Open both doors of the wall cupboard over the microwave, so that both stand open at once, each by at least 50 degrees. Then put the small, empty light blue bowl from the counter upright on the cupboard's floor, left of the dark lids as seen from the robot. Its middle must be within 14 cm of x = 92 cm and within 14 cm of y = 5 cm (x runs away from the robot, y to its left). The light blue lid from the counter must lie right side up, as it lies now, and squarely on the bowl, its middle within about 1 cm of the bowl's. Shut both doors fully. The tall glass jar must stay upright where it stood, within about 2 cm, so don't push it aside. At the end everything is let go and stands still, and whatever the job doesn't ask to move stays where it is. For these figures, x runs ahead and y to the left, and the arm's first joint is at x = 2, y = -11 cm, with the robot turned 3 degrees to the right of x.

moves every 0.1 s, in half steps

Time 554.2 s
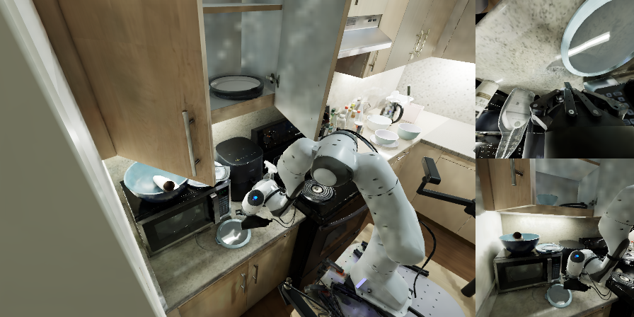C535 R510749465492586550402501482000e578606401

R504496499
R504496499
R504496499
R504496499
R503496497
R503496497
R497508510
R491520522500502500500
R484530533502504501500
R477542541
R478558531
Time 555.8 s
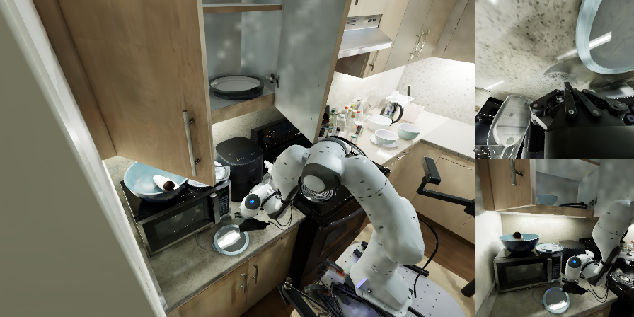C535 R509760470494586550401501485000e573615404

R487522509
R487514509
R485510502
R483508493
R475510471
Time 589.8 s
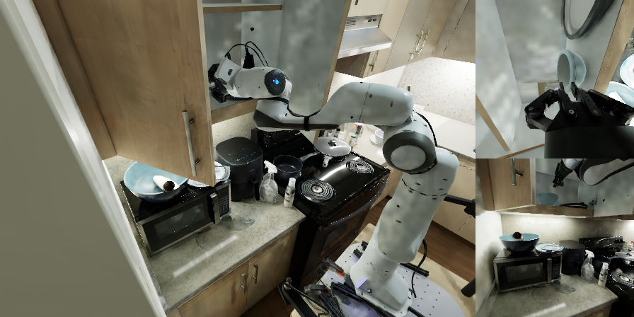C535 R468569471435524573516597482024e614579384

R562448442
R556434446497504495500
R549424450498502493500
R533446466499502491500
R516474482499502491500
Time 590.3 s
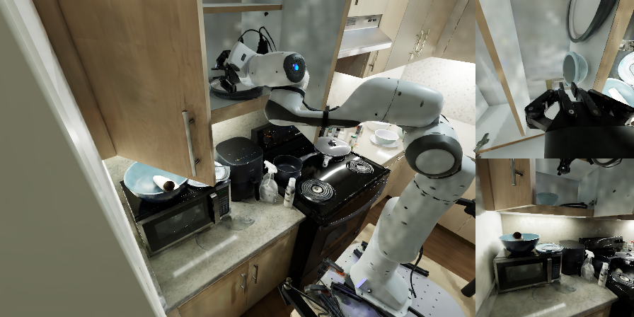C535 R478556462436523573514597482024e623576377

R504496495499502491500
R496506499499500491500
R494506500498500493500
R494502498500500494500
R494498498
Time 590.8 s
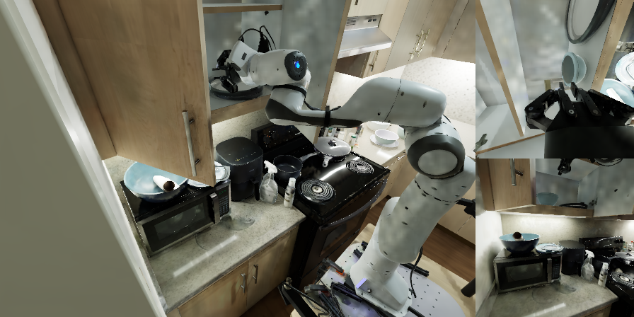C535 R479557461436525573516597482024e624576376

R496496501
R497492503
R498490506
R498492508
R496494507
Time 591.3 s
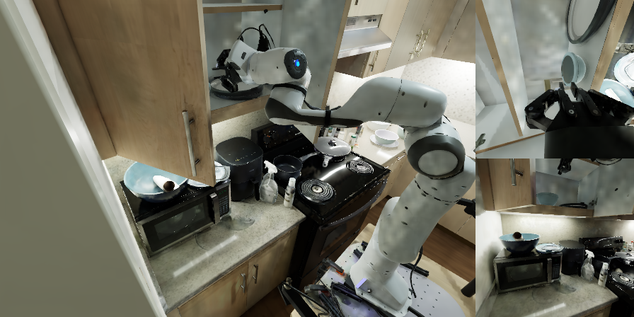C535 R479556461437525573517597482024e624576376

R494498505
R495500503
hold
hold
hold
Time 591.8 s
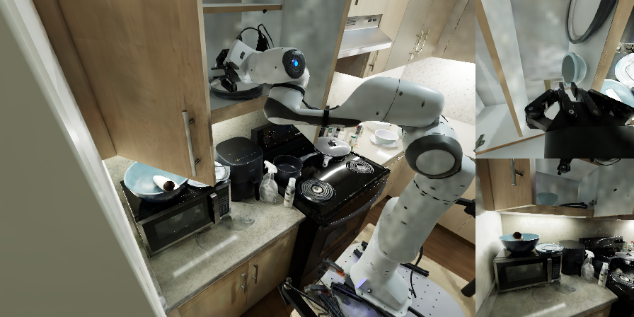C535 R478556461437525573517597482024e623576376

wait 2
R515502471490512505500
R529506446482522511500
R529504446482522511500
R540500433481526515500
R549502429478532518500
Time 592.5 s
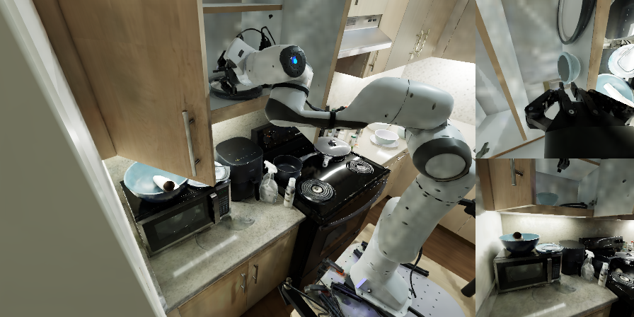C535 R481557453444531577510595470024e625576373

R542504444483528516500
R545504436482530517504
R548506433480534519500
R539506447485528516500
R542502440482528517500
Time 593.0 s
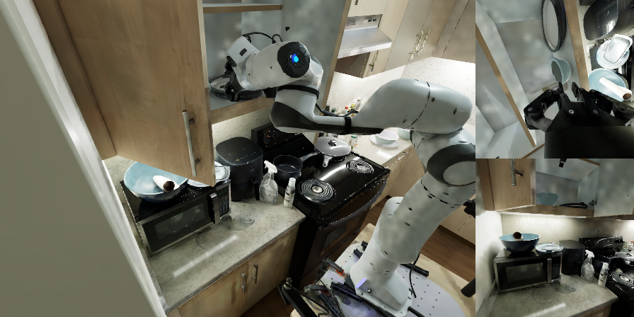C535 R487559441455537581496590456028e627576369

R545502436480532519500
R536500450485526516500
R538500438482528517500
R541502433477532520500
R533502447482528517500
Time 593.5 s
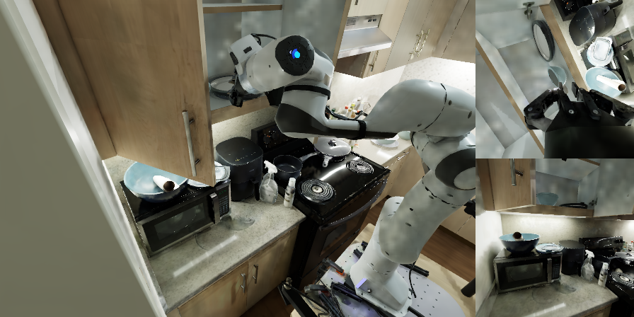C535 R493560431465543583482584449028e628576366

R531502439478528518500
R533506433475532520500
R524506449480526517500
R523506440478528518506
R527508433475532521506
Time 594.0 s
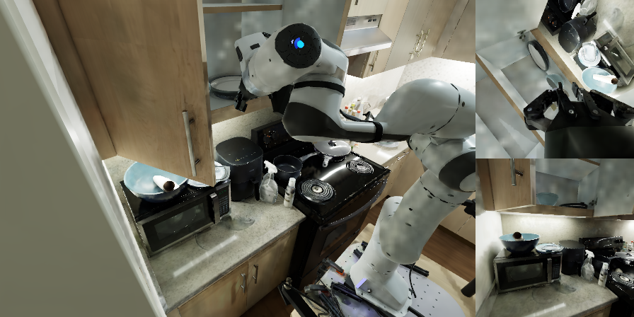C535 R501561418476552582463574443032e626576365

R518506447478526518500
R519504439477526520500
R523508432475530521500
R520514420473534525500
R516516413474534530500
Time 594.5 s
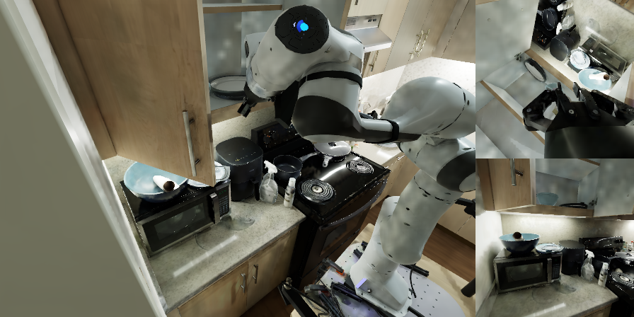C535 R507563404485561578445560442034e621577365

R506522414477534533500
R499526416481532536500
R488534417484532539500
R480540416489530543500
R484530443492524533500
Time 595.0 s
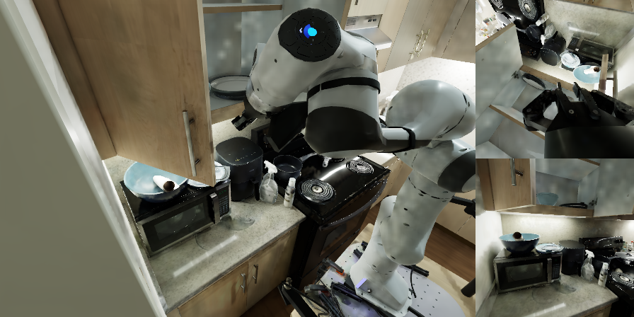C535 R505568388484566573425540447034e618577365

R479536447498522533500
R474542448501522536500
R476538455505518533500
R465540451510516536500
R456540451512518541500
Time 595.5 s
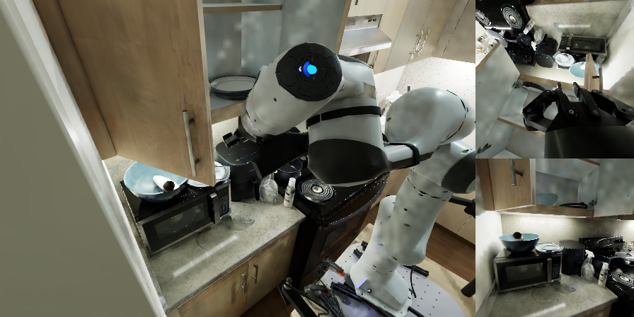C535 R501576378481565573413524456034e617578364

R460534459515516538500
R450536457515514538500
R442538457515514540500
R450528466513510533500
R434522471510508528500
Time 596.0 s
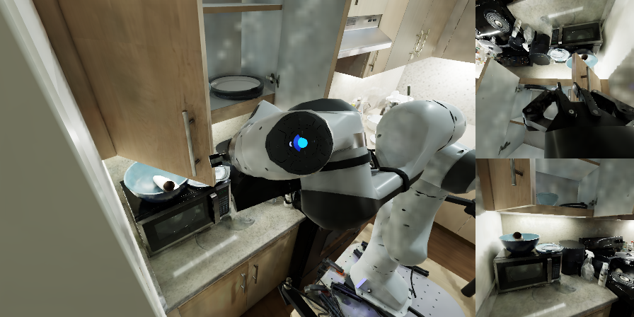C535 R494583371476557579407509465034e613579363

R419514477509506524500
R414510480508506521500
R406508486504504516500
R408504493501504511500
R414500494500504508500
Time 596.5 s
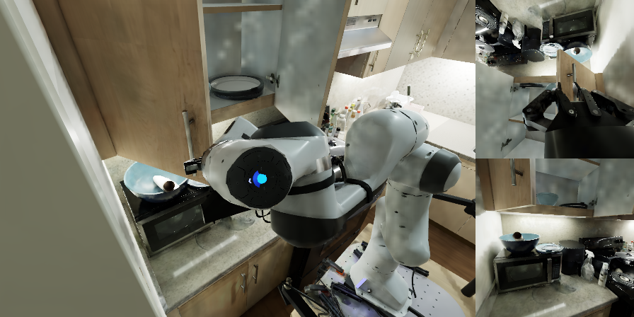C535 R479585370473551582406503467034e600583365

R425498493498504506500
R449498490
R465494500
R477490507
R486484512
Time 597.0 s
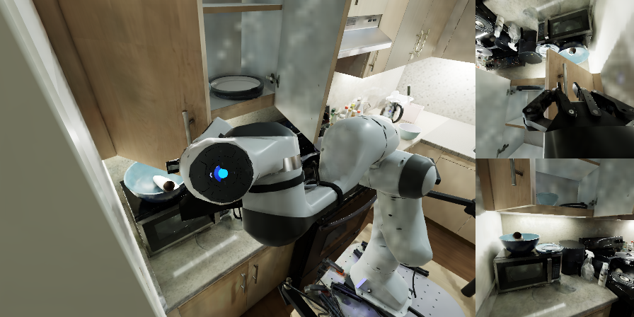C535 R470587371474553581405501469034e590589364

R488482513506500502500
R488484513506498502500
R486484512508498502500
R485486514508498502500
R483486514507498504500
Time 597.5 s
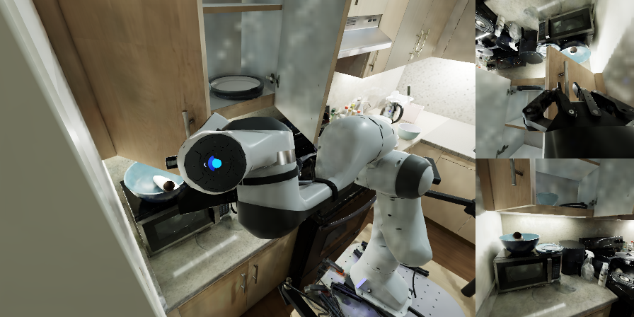C535 R470587374475554581405501470034e589589365

R482486509507496504500
R484484504507496504500
R484484499507496504500
R485484495507494504500
R485484495507494504500
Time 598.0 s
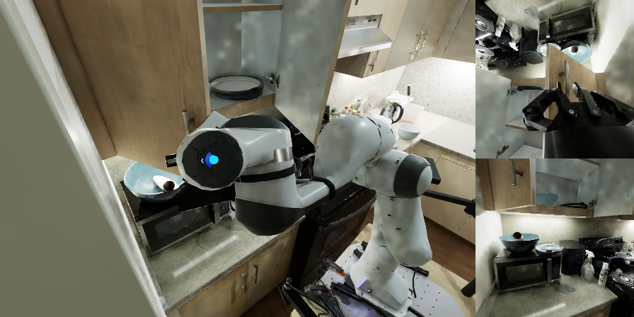C535 R469587376476554581405501470034e589590365

R485484495507494504500
R489486496507496504500
R495492496505498504500
R499494496
R501498496
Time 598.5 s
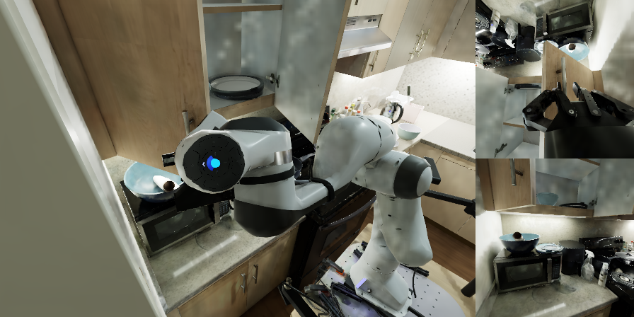C535 R467585375473551581405500468034e589590365

hold
hold
R504498501
R504498501
hold
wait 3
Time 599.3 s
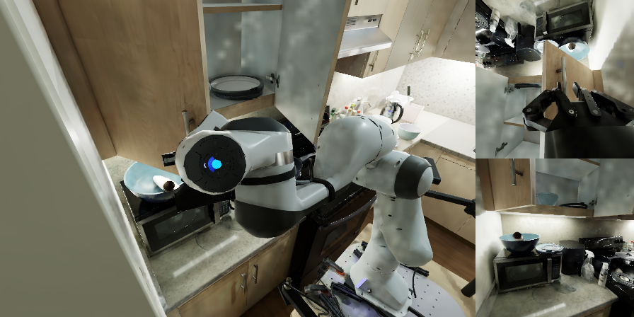C535 R468585375473551582405500468034e589590365

hold
hold
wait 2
R497502516
R496502528
R493502536
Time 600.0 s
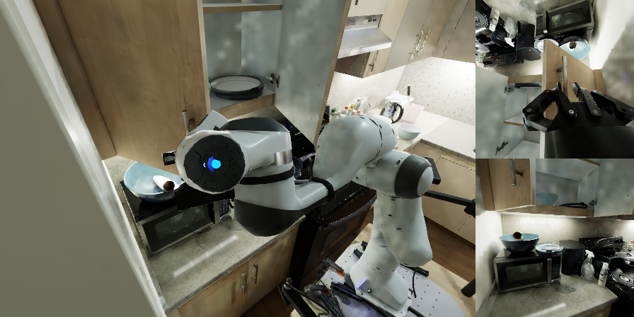C535 R467584377473550582405500468034e589589365

R494504534
R497504522
R501506511
R503506503497498497465
R503504499497498497465
